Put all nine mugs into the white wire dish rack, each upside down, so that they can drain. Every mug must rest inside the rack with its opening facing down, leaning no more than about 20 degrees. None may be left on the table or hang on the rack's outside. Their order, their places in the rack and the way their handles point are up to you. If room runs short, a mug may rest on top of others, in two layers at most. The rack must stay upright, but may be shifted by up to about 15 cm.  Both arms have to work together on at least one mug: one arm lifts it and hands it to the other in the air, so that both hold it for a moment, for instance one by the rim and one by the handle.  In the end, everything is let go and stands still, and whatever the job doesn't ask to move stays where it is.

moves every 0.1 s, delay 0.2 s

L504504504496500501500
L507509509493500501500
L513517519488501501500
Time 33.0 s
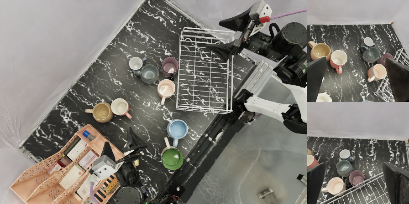C582 R545652327413510548549508587091 L468661245453519586578463550091

L515521525486503502500
L512515521488502504500
L511514520488502504487
L512513521488502505487
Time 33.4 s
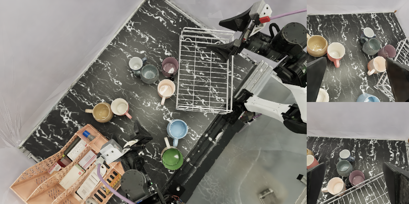C582 R545652327413510548549508587091 L473669252457530585579466551091

L514513525488503504490
L516519527487504504486
L515522526487503504487
L515521526487503504491
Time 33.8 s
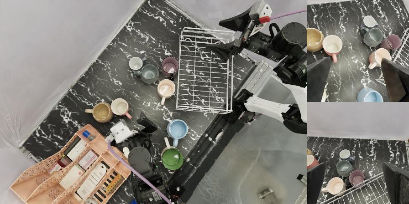C582 R545652327413510548549508587091 L479676261461541583582474551076

L510510517492502504500
L509509517492502504487
L511511517492502504487
L515515524490504504491
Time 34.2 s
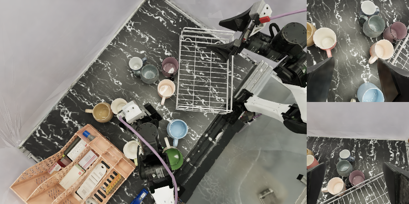C582 R545652327413510548549508587091 L484686269465552578584481551064

L513513519492504504500
L512517518491503503487
L511517517491502504487
L515516522491503504491
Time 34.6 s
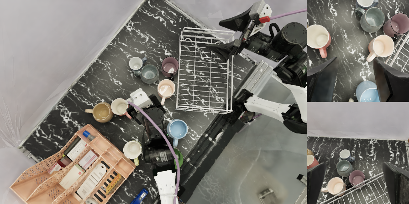C582 R545652327413510548549508587091 L489693276468559574586486549051

L513513518493503504500
L512517516493503503500
L510518516493502503500
L513519521492503504500
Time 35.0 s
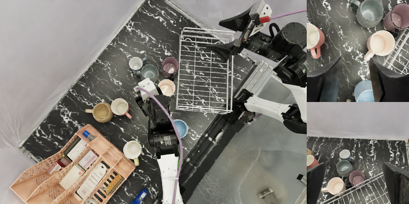C582 R545652327413510548549508587091 L494700282469565569588491547040

L512515518494503503500
L512521516493503503500
L510522514493502503500
L511524519493502504500
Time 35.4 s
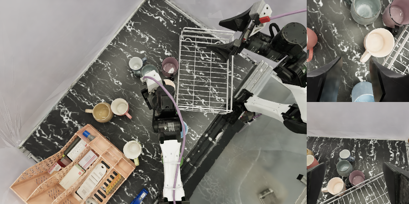C582 R545652327413510548549508587091 L498710288471571564589496545040

L510520517495502504500
L508522515495502503500
L503519512497501502500
L500515513499501502500
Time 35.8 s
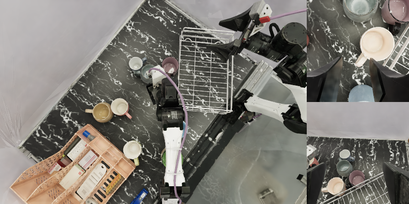C582 R545652327413510548549508587091 L502720293472576559591500542040

L500513514
L501510515501501502500
L501506514
L501505511
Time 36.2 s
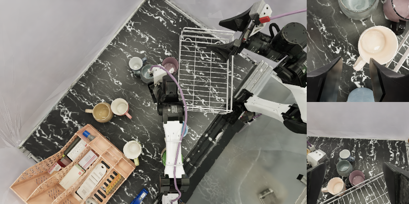C582 R545652327413510548549508587091 L503727295473578556591502542040

L501501509502501502500
L500499508502501502500
L499503506
L499506505
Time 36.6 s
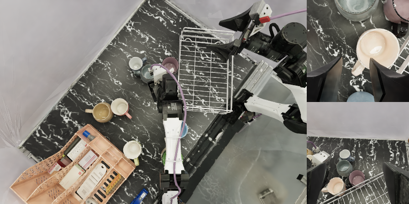C582 R545652327413510548549508587091 L503731297473579555591502542040

L499507504
L499507503
L499504502
L499500503
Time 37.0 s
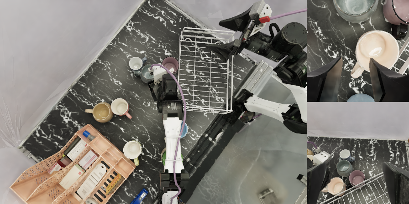C582 R545652327413510548549508587091 L503732297473579555591502542040

L500500502
hold
hold
L497507505501499501500
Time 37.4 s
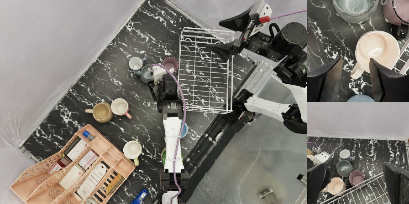C582 R545652327413510548549508587091 L503732298473578556591502542040

L495513509502496501500
L494524511501496500500
L494532511501495500500
L495532508500496500500
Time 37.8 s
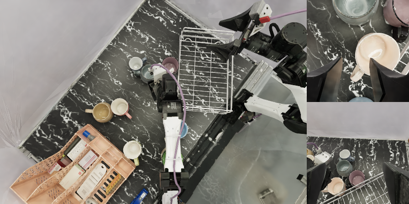C582 R545652327413510548549508587091 L502734299472578557591503542040

L496528506500496500500
L496520506501497500500
L497516505502497499500
L497515503
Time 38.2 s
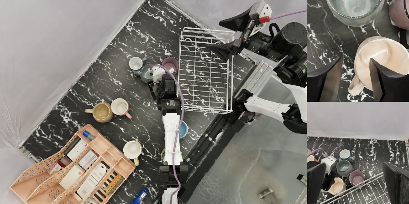C582 R545652327413510548549508587091 L502743300471579554590504543040

L497514502
L498511503501498500500
L499510503
L499511502
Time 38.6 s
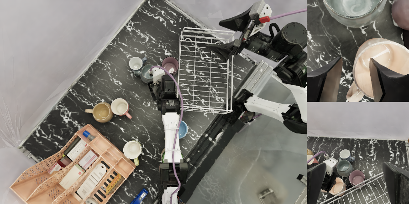C582 R545652327413510548549508587091 L502748300470578555590504543040

L498513500499499500500
L498511500
L498508501
L499505501
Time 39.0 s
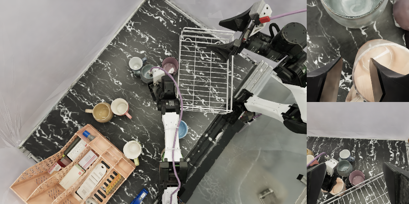C582 R545652327413510548549508587091 L502750301470578555590504543040

L499504500
L499504500
L499504500
L499504500
L499503500
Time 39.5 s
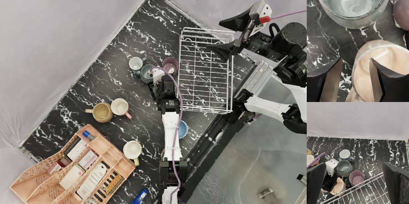C582 R545652327413510548549508587091 L501751301470578555590504543040

hold
hold
L499498500
L499498500
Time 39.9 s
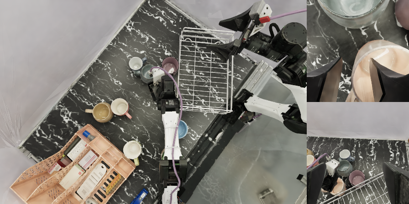C582 R545652327413510548549508587091 L501752301470579554590504544040

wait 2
R499500500 L500499499500500500460
R499499501 L500500499500500500460
R495503496497499503500 L501489498500500499475
R490506491495497506500 L500480497498500500492
R486511483491495510500 L500464496500501496492
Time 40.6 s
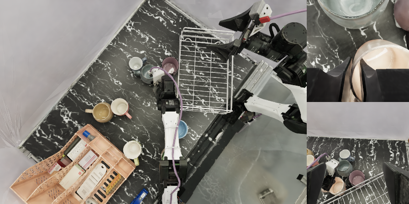C582 R545652327413510548549508587091 L502752301470578554590504544009

R485508477490495514500 L500450496502501493491
R489498481494497514500 L501451501505501493492
R489495476493496517492 L495449500511498488492
R487496474491495519492 L489448498517495483492
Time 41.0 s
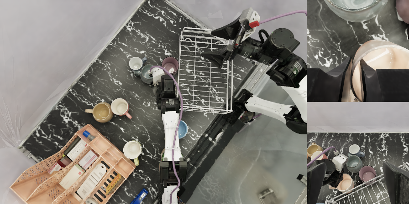C582 R541660322410513542544519588091 L502749298472582550590504544009

R485504468487493521487 L487440495521492480492
R485505465485492522492 L486428497525491479492
R490494477489495519486 L493429507525493484492
R491491478489495520491 L501428511527495483492
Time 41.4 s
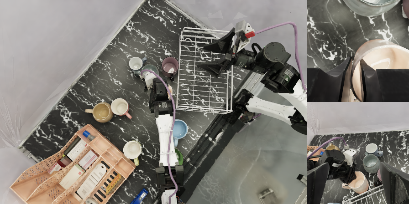C582 R537666313406507534534534587079 L498746294478584550586492551009

R490491476488495521494 L506433509526495482492
R489501469486493522492 L507435504525495479492
R489503465484491522492 L505430502527494477492
R492498468483492524494 L502424503529494477492
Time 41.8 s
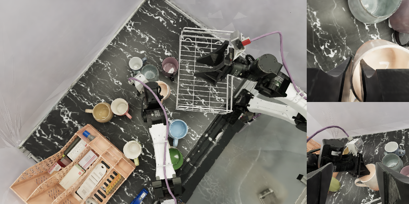C582 R534671304404499527523550584067 L495736293484579559578474556009

R493494470483492525500 L503420503530494476492
R497486480488495521500 L506429507526498482492
R498485480487495521500 L507430506526499482492
R499485479486494522500 L508431504527500481492
